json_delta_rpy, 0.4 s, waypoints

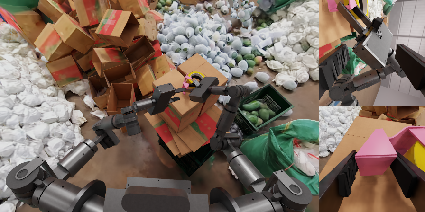R 618 -140 1117, 46 65 -61, 82 -57 0, 40. L 495 -85 1229, 53 -77 -35, 21 -29 93, 60. Camera -32 -8 2031, 49 2 -87, 6 -100 1

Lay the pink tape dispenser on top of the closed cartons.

{"right": {"position": {"x": -0.1, "y": 0.2, "z": -3.8}, "rotation": {"roll": 0.1, "pitch": 0.1, "yaw": 0.1}, "grip": 0.00}, "left": {"position": {"x": 0.0, "y": 0.0, "z": -0.1}, "rotation": {"roll": 0.0, "pitch": -0.1, "yaw": 0.0}}}
